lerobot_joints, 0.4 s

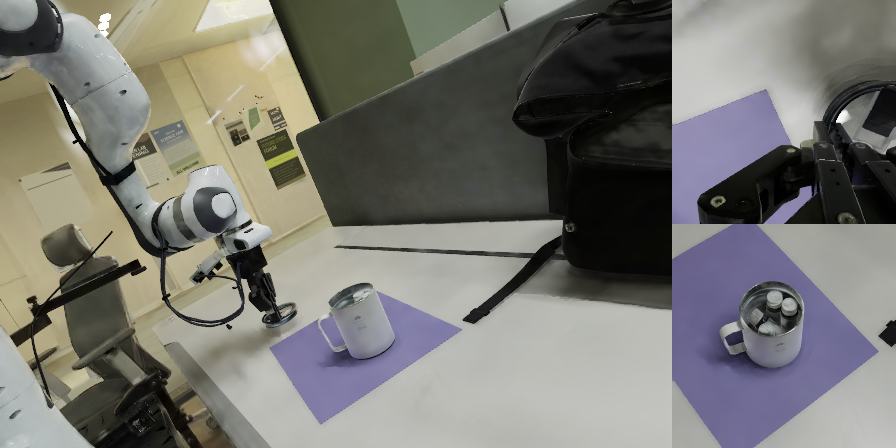R joints -1 26 19 -140 -26 163 75, 435 174 46, 0 -1 -100, 56 83 -1, 9. Camera 174 -697 364, 48 85 -20, 76 -52 -38
{"j1.pos": -1.5, "j2.pos": 25.5, "j3.pos": 19.2, "j4.pos": -140.3, "j5.pos": -26.3, "j6.pos": 162.9, "j7.pos": 74.7, "grip.pos": 10}

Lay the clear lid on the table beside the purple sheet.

{"j1.pos": 1.7, "j2.pos": 29.9, "j3.pos": 19.3, "j4.pos": -135.1, "j5.pos": -28.6, "j6.pos": 161.2, "j7.pos": 73.4, "grip.pos": 0}
